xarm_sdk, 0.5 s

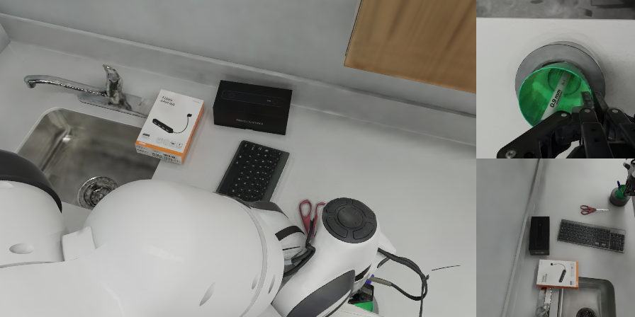R 322 -370 95, -1 -14 -99, -1 99 -14, 4. Camera 81 -245 911, 52 14 -84, 27 -96 0
arm.set_servo_cartesian([322.3, -370.0, 94.7, -172.0, -0.7, -179.4])
arm.set_gripper_position(37)

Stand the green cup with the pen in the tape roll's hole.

arm.set_servo_cartesian([328.1, -376.1, 78.1, -171.3, -0.1, -179.6])
arm.set_gripper_position(32)
